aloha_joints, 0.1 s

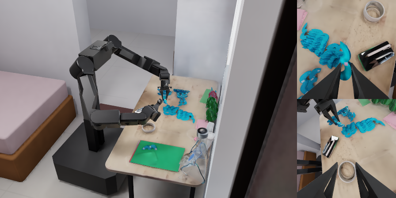R joints -49 37 50 -71 -84 49 64, 477 -140 139, -1 76 -65, 92 -26 -31, 45. L joints 43 -34 -48 87 58 -31 -69, 468 117 98, 18 -47 -86, -92 -39 2, 25. Camera 909 -1467 1216, -28 78 -56, 94 34 0
[0.751, -0.593, -0.829, 1.518, 1.004, -0.535, -1.204, 0.25, -0.850, 0.645, 0.873, -1.239, -1.462, 0.847, 1.121, 0.45]

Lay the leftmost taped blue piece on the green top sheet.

[0.780, -0.542, -0.858, 1.486, 1.001, -0.576, -1.210, 0.20, -0.883, 0.595, 0.898, -1.194, -1.473, 0.874, 1.153, 0.46]
